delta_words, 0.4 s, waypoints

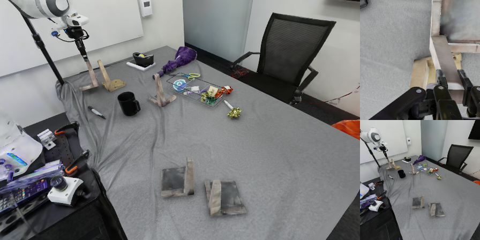R -540 397 965, -1 100 0, -46 -1 89, 19. Camera 611, -4 68 74, 100 6 0

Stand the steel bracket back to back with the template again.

R right 43 down 29 near 30 tipaway 2 ccw 13 tipleft 1 close 18
